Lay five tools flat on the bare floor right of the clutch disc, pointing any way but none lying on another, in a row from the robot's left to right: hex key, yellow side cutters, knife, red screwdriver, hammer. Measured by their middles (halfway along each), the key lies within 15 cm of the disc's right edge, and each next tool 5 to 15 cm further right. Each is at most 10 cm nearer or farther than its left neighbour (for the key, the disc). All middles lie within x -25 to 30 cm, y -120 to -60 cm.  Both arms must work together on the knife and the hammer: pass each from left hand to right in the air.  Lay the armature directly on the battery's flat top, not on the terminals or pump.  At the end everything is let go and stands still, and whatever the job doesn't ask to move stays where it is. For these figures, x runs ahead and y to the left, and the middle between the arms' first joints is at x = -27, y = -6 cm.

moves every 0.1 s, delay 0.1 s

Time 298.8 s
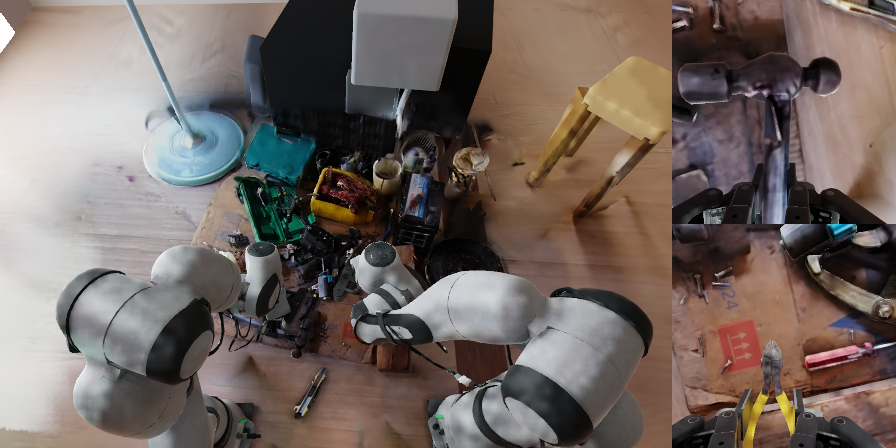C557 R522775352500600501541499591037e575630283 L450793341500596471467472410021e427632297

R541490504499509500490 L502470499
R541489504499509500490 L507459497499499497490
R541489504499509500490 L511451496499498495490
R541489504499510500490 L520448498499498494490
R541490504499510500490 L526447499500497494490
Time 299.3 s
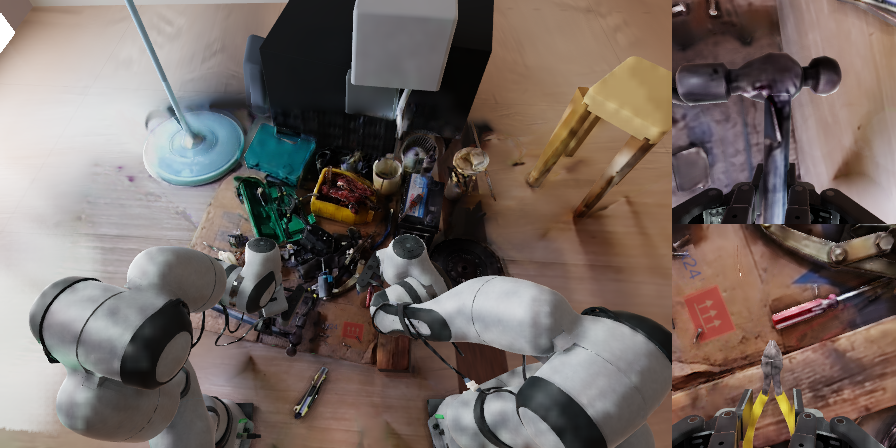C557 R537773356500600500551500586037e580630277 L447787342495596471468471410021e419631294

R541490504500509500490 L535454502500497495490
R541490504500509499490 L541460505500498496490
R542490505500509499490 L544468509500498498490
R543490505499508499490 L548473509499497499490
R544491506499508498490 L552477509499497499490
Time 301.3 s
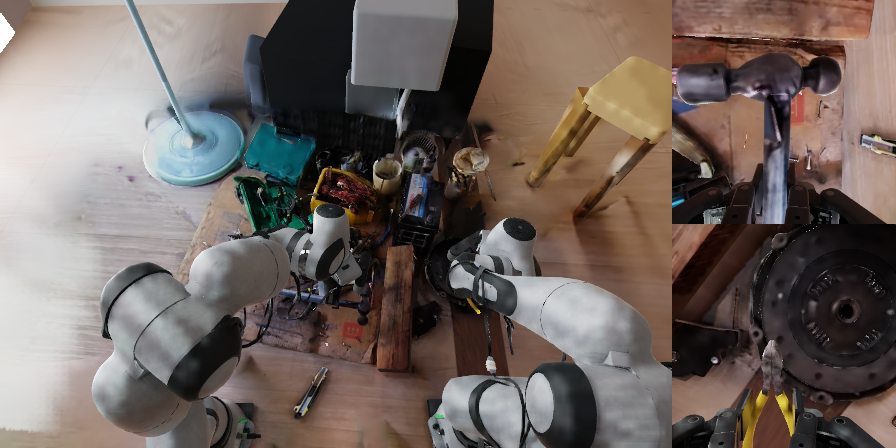C557 R594767365498600503585500553037e584630269 L497771357504596473481474405021e440635296

R550513514497508498490 L557480505498496499490
R551514514497508498490 L557480505497497499490
R551515514497508497490 L558479505497497499490
R551515514497508497490 L558479505497497499490e523512508
R551516513496508497490 L558479505498497499490e522513508
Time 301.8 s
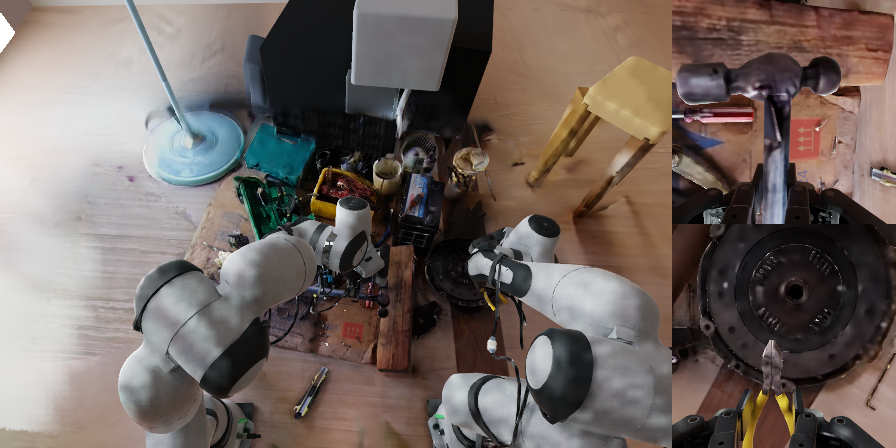C557 R610769369498600503591501541037e586630278 L513769361504596474485474404021e450639299

R552517512496508497490 L558479505497496498490
R552517512496508498490 L555478505497496498490
R552518512497508498490 L555477506497496498490
R551519512497509498490 L555477505497496498490
R550520513497509499490 L556477505497496498490
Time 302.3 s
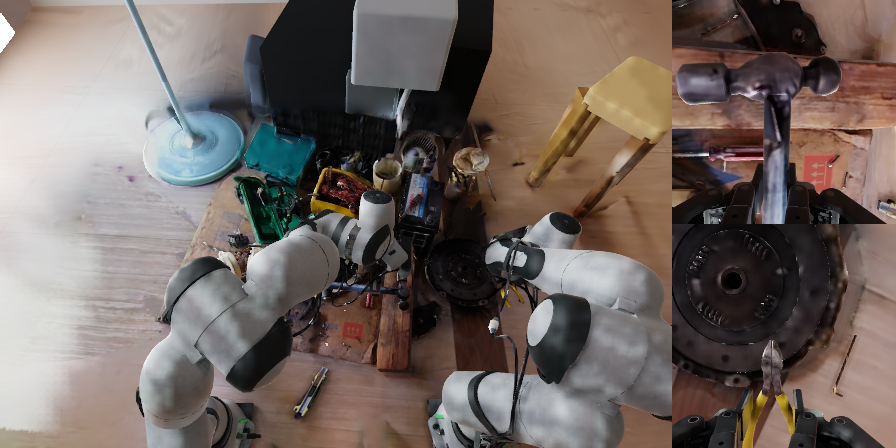C557 R623772372499600502595500532037e589630287 L526768365505596474489475404021e457644302

R549520513497509499490 L557477504497497498490
R549520513497509499490 L557477504497497498490
R550520513497509499490 L557476504497497498490
R550521512497509499490 L557476504497497498490
R550521511498509499490 L557476504497497498490
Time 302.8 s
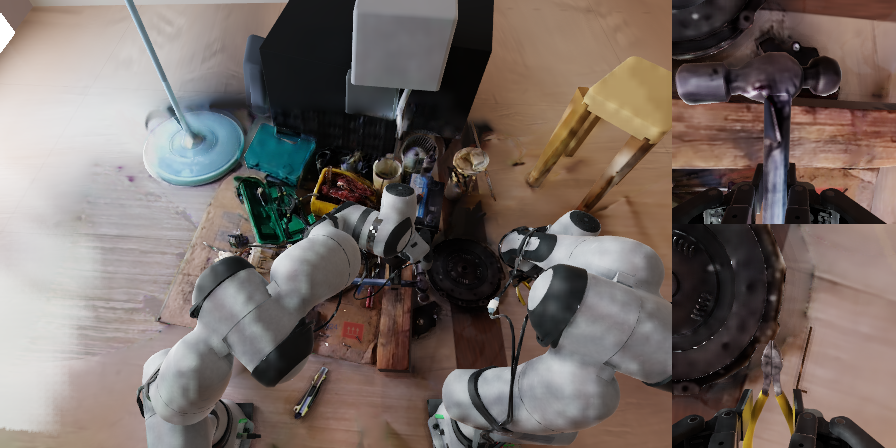C557 R638776375499600502598501521037e593632298 L540767370506596474493475403021e465651305

R551522511498509499490 L557476503497496498490
R550523511497509499490 L557476503497496498490
R550524510497509499490 L557475502497497498490
R548528510497509499490 L558475502497497498490
R544532509497508499490 L557475501497497498490
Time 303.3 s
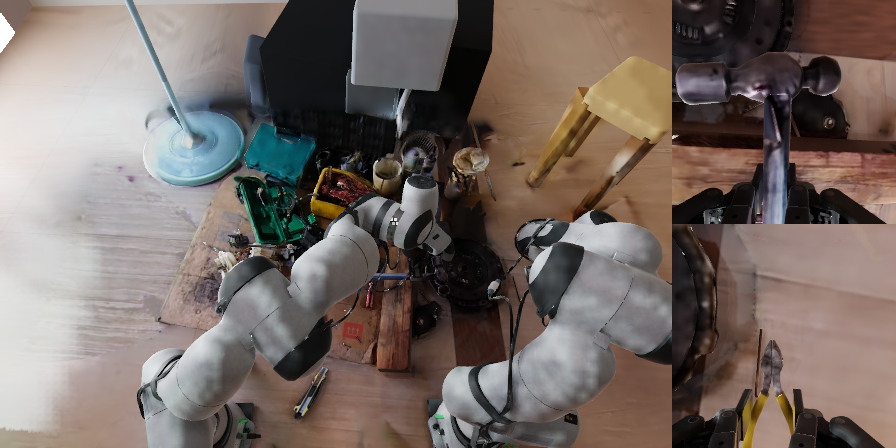C557 R652780378499600503599501510037e597636308 L555765374508596475498475403021e472659309

R535528507497505499490 L546476499497498498490e513526515
R528529506497504498490 L543477497497499498490e511525515
R521527506497502498490 L539477496497499498490
R517526505498502499490 L535475497
R514522505 L530475496
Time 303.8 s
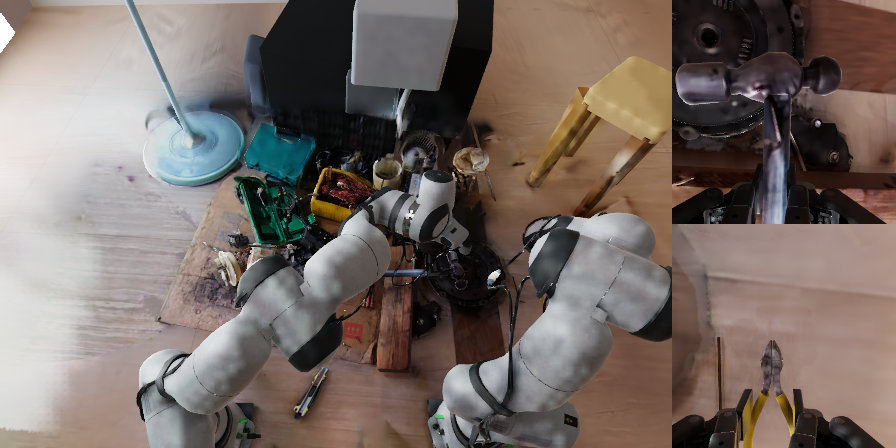C557 R660787380499600501600501504037e601640317 L566765377510596473501473404021e476668314

R513521504 L528476495499500500490
R512519503 L526477493
R511519503 L525477493
R510519502 L524477493499500499490
R510518502 L521477492
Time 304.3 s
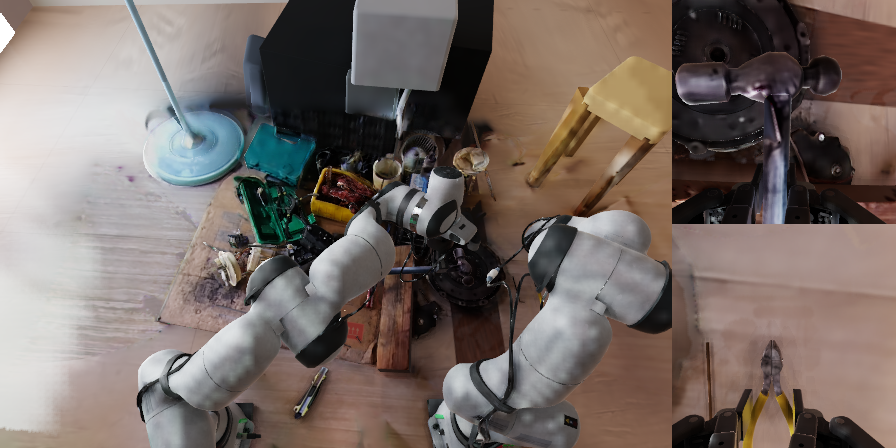C557 R661791381499600501600501503037e603642320 L571764379510596473502473404021e479674317

R510518502 L521477492
R510518502 L521476490
R509516503 L520476489
R509515502 L518477489
R509513502 L515478488
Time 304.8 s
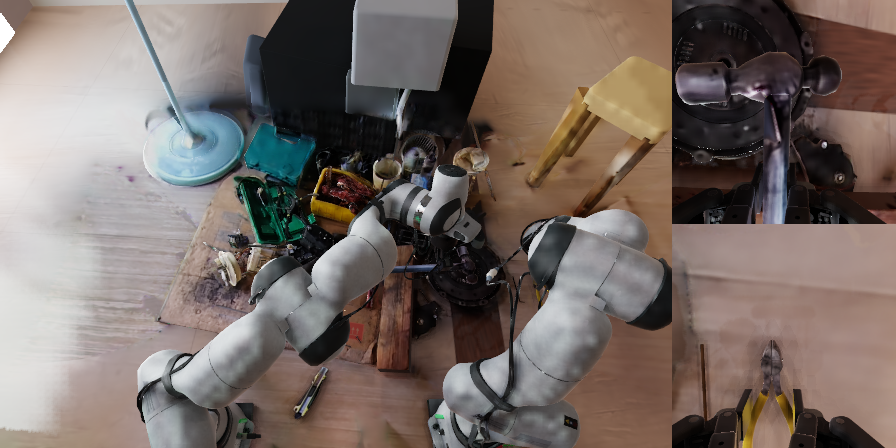C557 R662793381499600501600501503037e604644322 L574763380510596474502473404021e480678319

R509512502 L513478488
R509511502 L513477487
R509511502 L512477487
R508510502 L512479489
R506508501 L509484493
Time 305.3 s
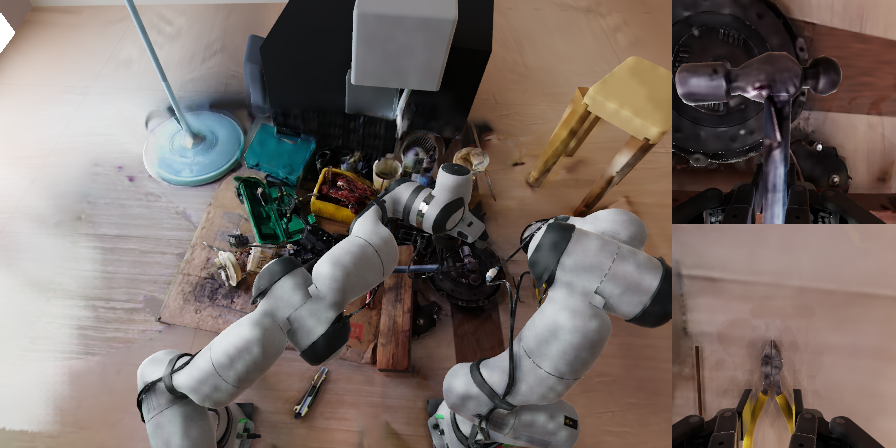C557 R663794381499600501600501503037e604645323 L576761379510596473502472404021e480679319

R504505501 L505492497
L501498499
R500498500 L500503500
R499496499 L499504500
R498496498 L499503500
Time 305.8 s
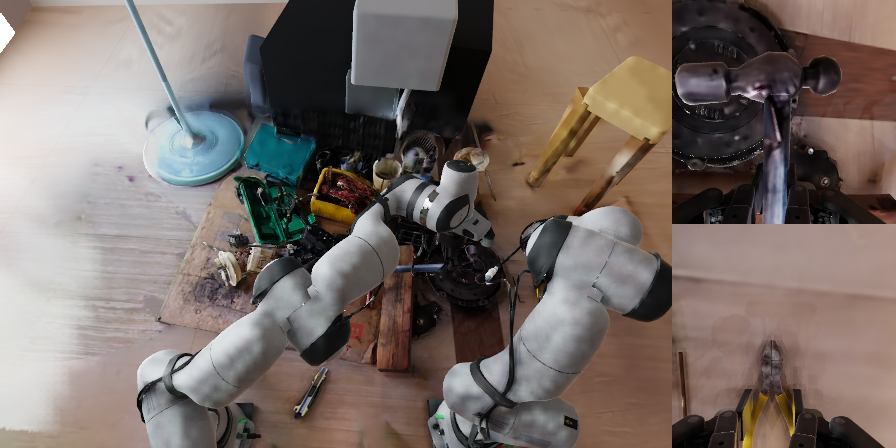C557 R664797382500600500600500503037e605647326 L578757378510596473501472404021e480679319

R498496498
R498496498
R498496498
R498496498
R498496498
R497497498
R497498498
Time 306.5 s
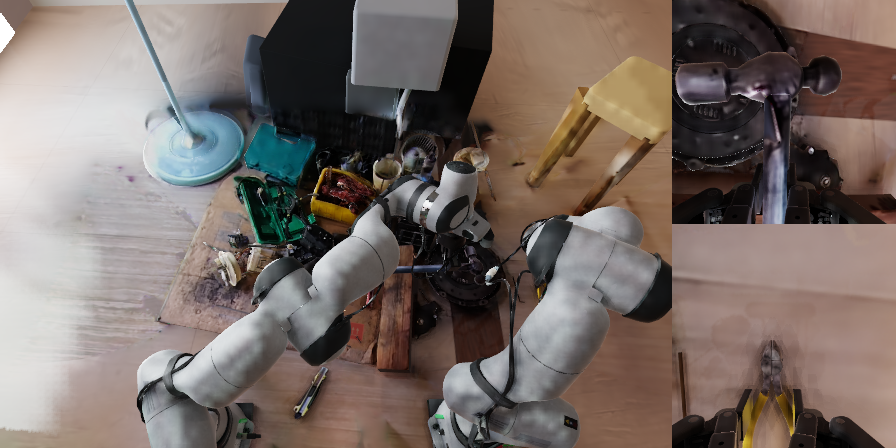C557 R665796382500600500600500503037e605647325 L578758377510596472501472404021e480680319

R497499497
R497500498
R498501499
hold
hold
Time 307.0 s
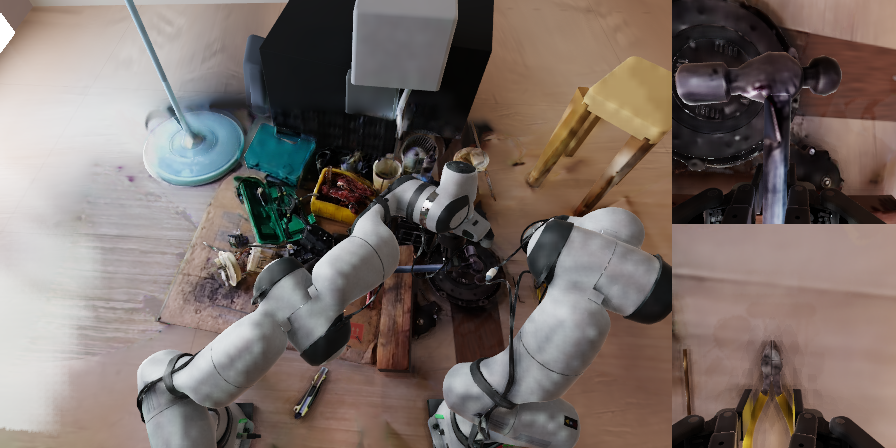C557 R664796381500600500600500503037e605646324 L578758378510596473501472404021e480680319

hold
hold
hold
hold
hold
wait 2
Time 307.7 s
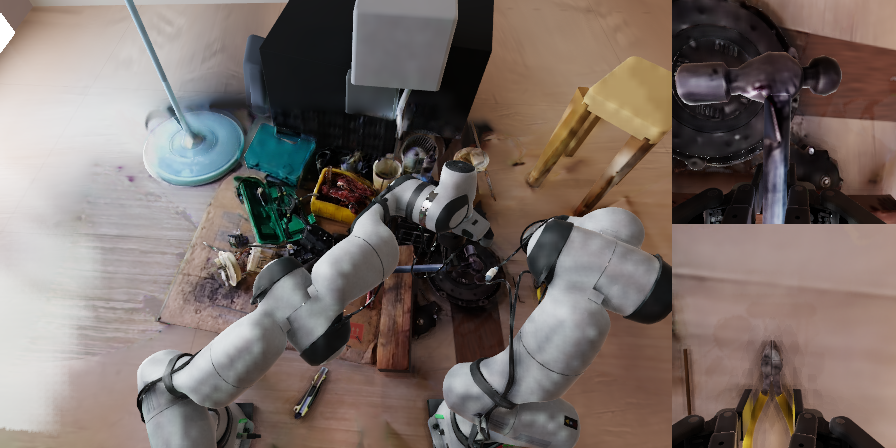C557 R664796381500600500600500503037e605646324 L578758378511596472502472404021e480679319

hold
hold
hold
hold
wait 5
R501500500500500500514
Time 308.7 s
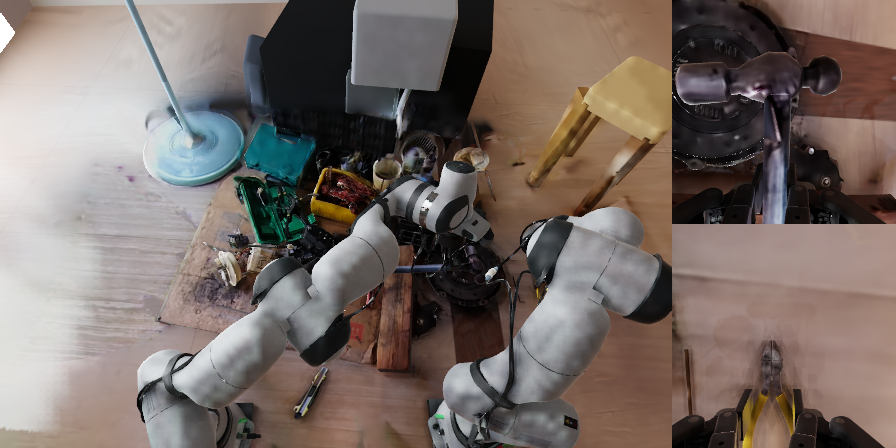C557 R664796381500600500600500503037e605646324 L578758378511596473501472404021e480679319

R501500500500500500514
R501500500500500500514
R501500500500500500507
hold
hold
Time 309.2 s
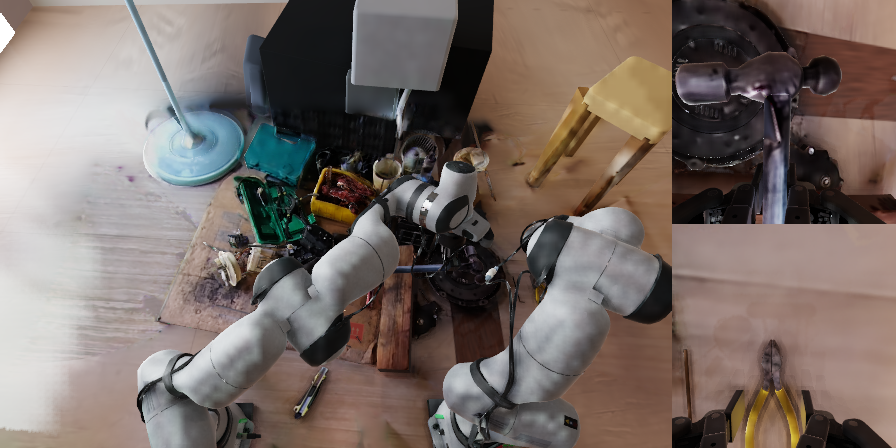C557 R664796381500600500600500503051e605646324 L578758378511596473501472404021e480679319

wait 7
R500494500
R500488500
R498476500499502500500
R495465500498503500500
R488458499496507499500
R482455499495511499500
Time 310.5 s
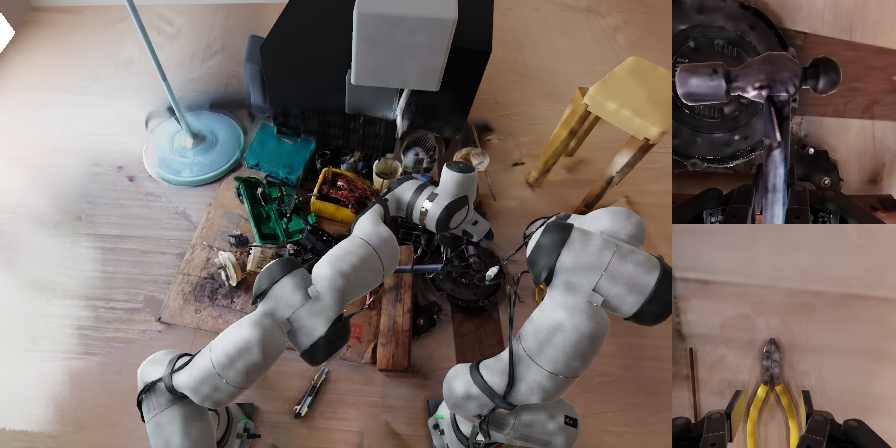C557 R664792381499600499600501501051e604644323 L578758378511596473501472404021e480679319

R475458498494516499500
R472462497492518499500
R469467495491521500500
R468471494490522500500
R468473495490523501500
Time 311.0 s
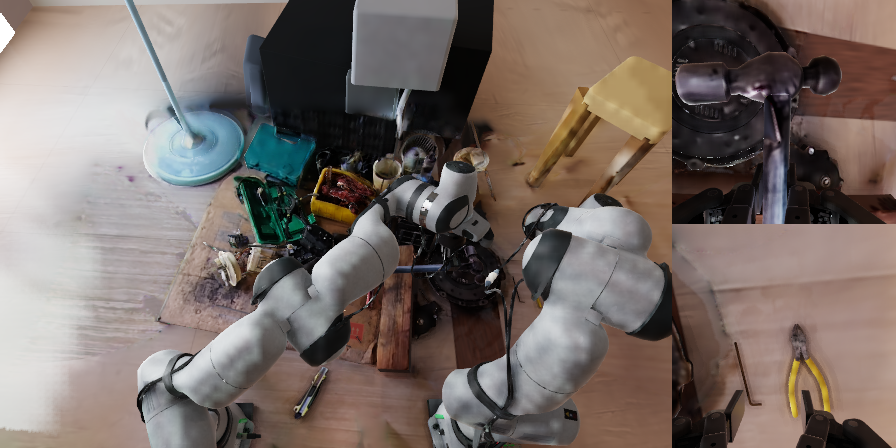C557 R654779382496599490598502481051e598639315 L578758378511596473501472404021e480679319

R470474496489524501500
R470474496489524501500
R471474497489525501500
R471474497490525502500
R469475498490525503500
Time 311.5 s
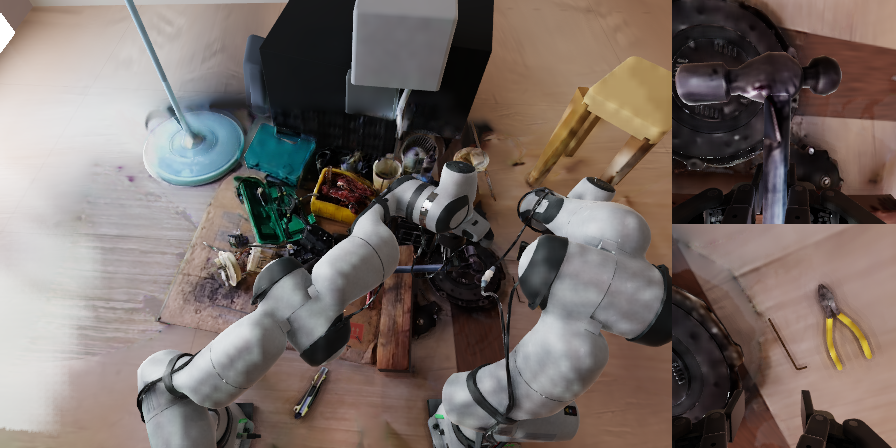C557 R642770380487597479588502453051e595637312 L578758378511596473501472404021e480679319

R467475499492526505500
R465475501492526506500
R465475502493526506500
R465475502493526506500
R465475502494526507500
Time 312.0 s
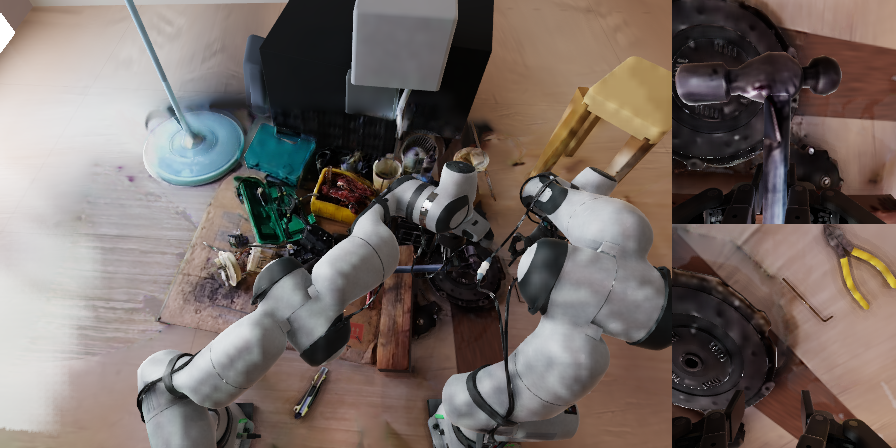C557 R630762379472592473571501429051e594636310 L578758378511596473501472404021e480679319

R464475501494526507500
R464475501494527508500
R464475500494527508500
R464475500495527508500
R464476498496527508500
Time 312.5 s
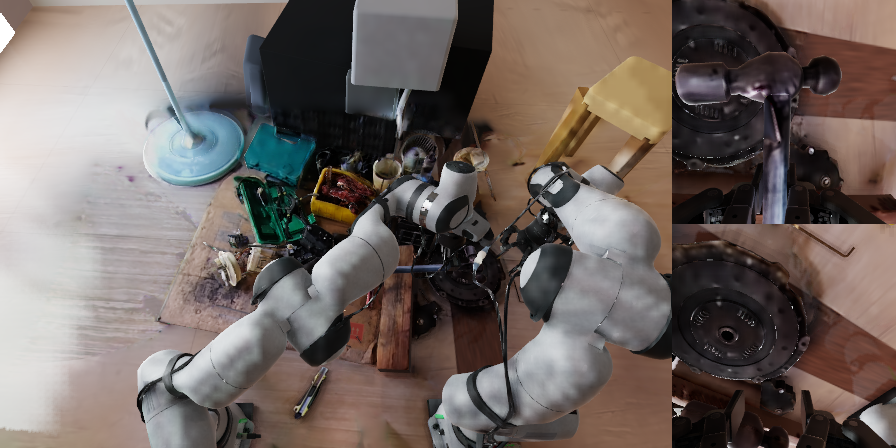C557 R616754380455586477546500411051e593635307 L578758378511596473501472404021e480679319

R462480496497526509500
R460482495497526509500
R459489494497524509500
R458494494498523508500
R460504495499519505500
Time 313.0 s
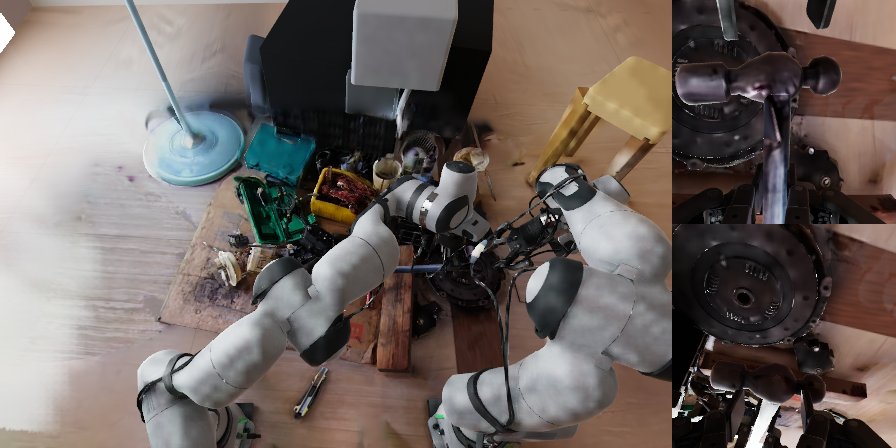C557 R603748380439578488519500402051e593632299 L578758378511596473501472404021e480679319

R463510496499516503500
R471511497499511501500
R476512498499508499500
R482512499499507499500
R484511500499506498500
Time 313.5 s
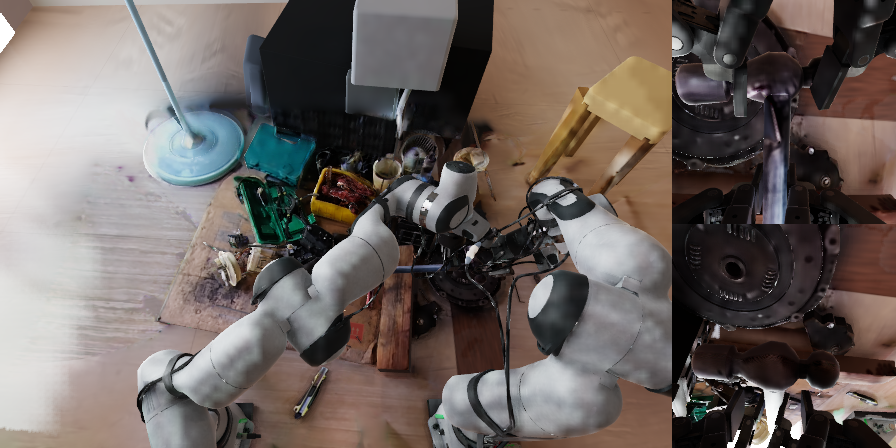C557 R592751379433575496507500400051e592631294 L578758378511596473501472404021e480679319

R488508500499505498500
R490508500499505498500
R491507501499505498500
R491508501499504498500
R492508501499504498500
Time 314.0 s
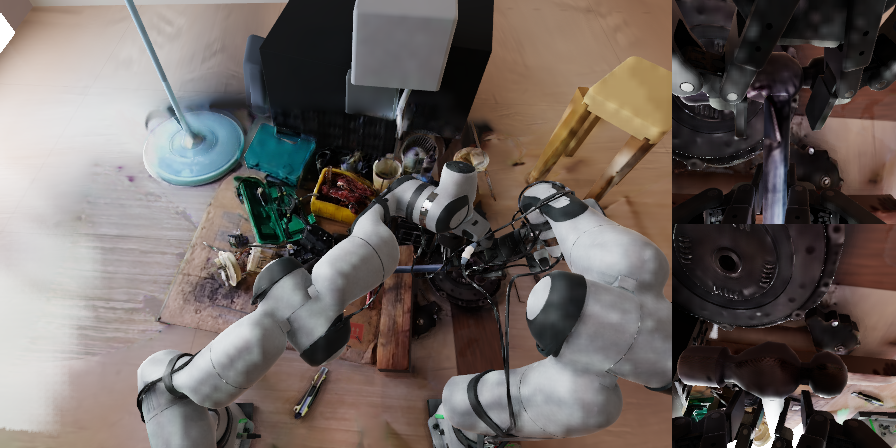C557 R589754378433574497505500400051e591631295 L578758378511596473501472404021e480679319

R492509501499504498500
R492510501499504497500
R494508501499504497500
R496507501499503498500
R497505501499503498500
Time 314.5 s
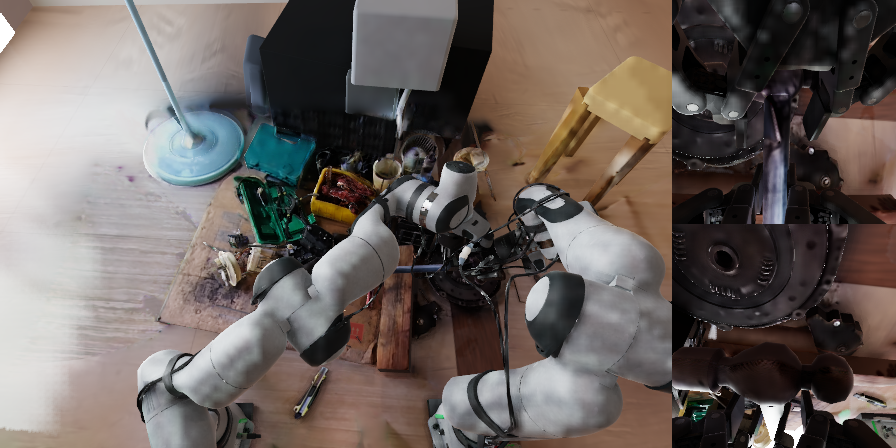C557 R587756378433574497505500400051e591631295 L578758378511596473501472404021e480679319

R498504501499503498500
R498504501499503498500
R498504501499503498500
R498503501499503498500
R498502500
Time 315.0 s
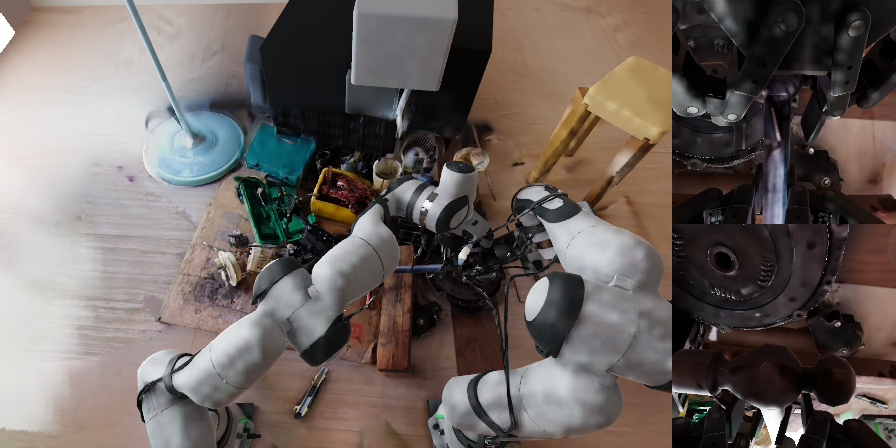C557 R586756379434575497504500400051e591631295 L578758378511596473501472404021e480679319

hold
hold
R500497499501501500460
R500497500501500500460
R500497499501500500460
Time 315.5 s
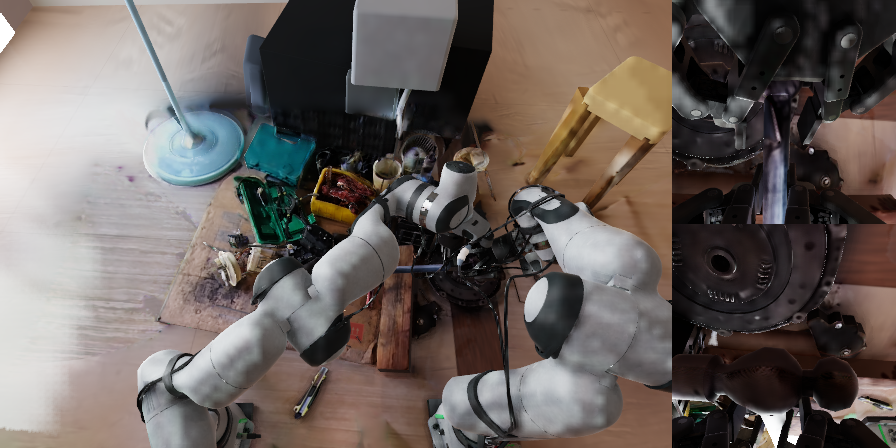C557 R586757379435576498502499400040e591631295 L578758378511596473501472404021e480679319

R500498499501500500469
R501499500500500500480
R501499500500500500480
R501499500500500500479
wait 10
L501500499500499501525
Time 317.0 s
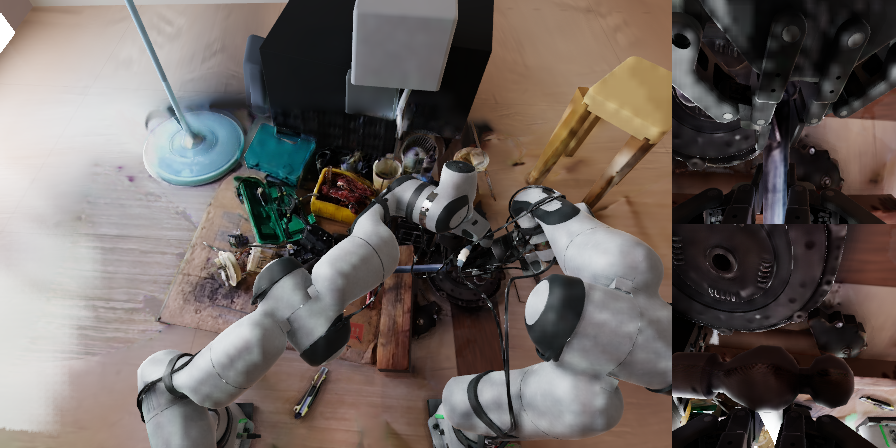C557 R586757379435576499502500400021e590631294 L578758378511596473501472404021e480679319

L500500499500499501525
L500501499500499501525
L499503500500499501514
R499497500 L498507501
R499497500 L497509502
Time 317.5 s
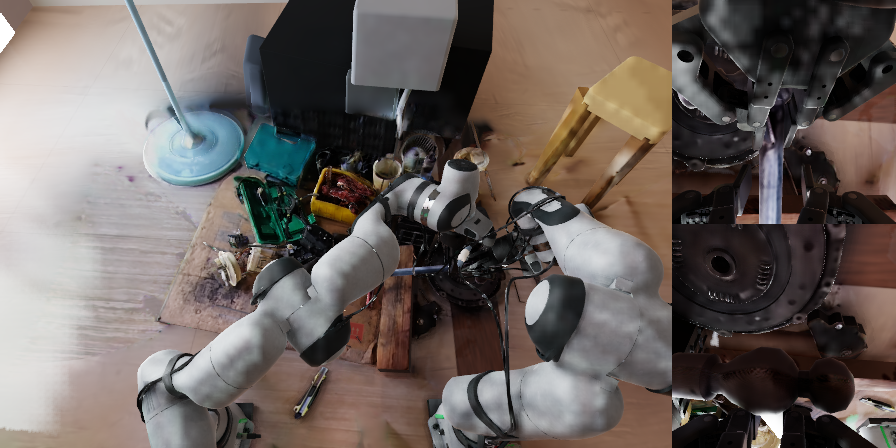C557 R586757378435576499501500400021e590631294 L579756377511596473502472404046e480679318

R499497500 L497509502
R499497501 L498508502
R499497501 L498507502
R499497501 L499504503
R499497501 L500501503
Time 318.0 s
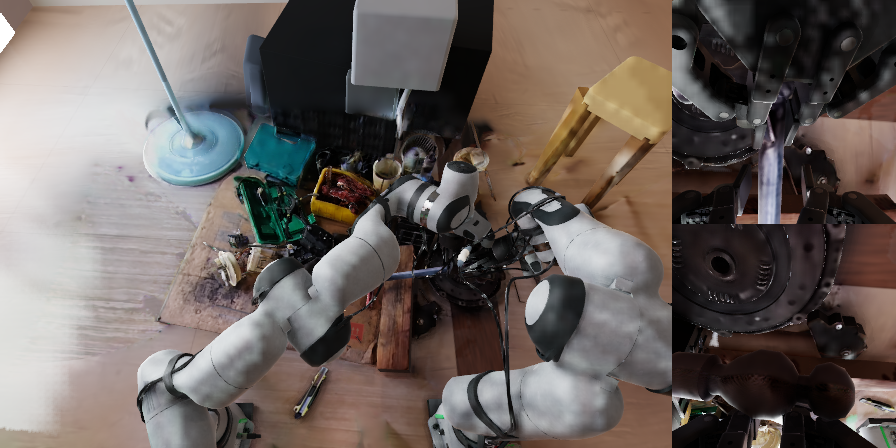C557 R586757378435576499501500400021e590631294 L578758377510595472502472404046e480680319

R499497501 L501499503
R500498500 L501499503
L501499503
R507500500 L497493502
R514500499 L494487502
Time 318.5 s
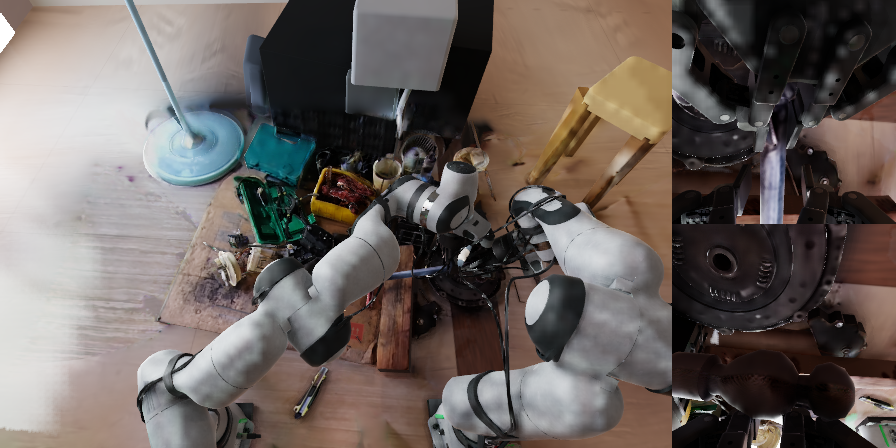C557 R586757379435576499502500400021e591631294 L578758377510596472503472404046e480679319

R526501498500501501490 L487477499501502500500
R536502497500502501490 L480469497501504501500
R543505497500504502490 L471467490501508502500
R546508496500504503490 L462470484501513504500
R547512496500506503490 L457478477501517506500
